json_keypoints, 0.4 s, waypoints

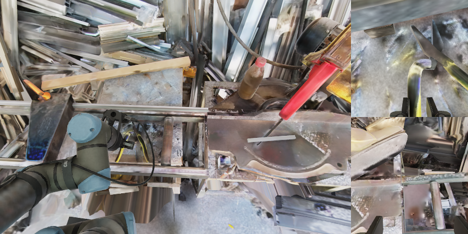R 373 -687 422, 48 1 -88, 0 -100 -1, 88. L 354 258 36, 26 -4 -97, -15 -99 0, 25. Camera 91 3 763, 49 8 -87, 11 -99 -2
{"right": {"points": [314.9, -687.9, 526.9, 372.6, -632.8, 422.4, 372.7, -740.4, 421.1]}, "left": {"points": [323.5, 262.3, 152.0, 350.8, 235.7, 36.1, 357.7, 279.8, 36.2]}}

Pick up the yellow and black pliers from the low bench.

{"right": {"points": [314.9, -687.9, 527.0, 372.6, -632.8, 422.4, 372.7, -740.4, 421.1]}, "left": {"points": [317.9, 261.9, 153.3, 347.0, 246.9, 37.4, 350.4, 267.1, 37.5]}}
